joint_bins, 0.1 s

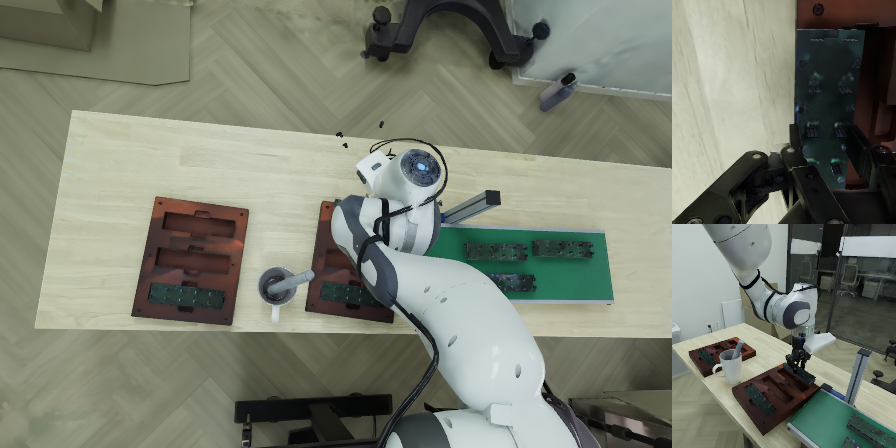R joints -4 48 0 -95 -1 145 -84, 676 -52 69, 1 -1 -100, -98 17 -2, 39. Camera 454 204 1004, 20 -18 -96, -3 -98 18

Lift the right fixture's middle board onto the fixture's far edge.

128 128 128 128 128 128 128 0
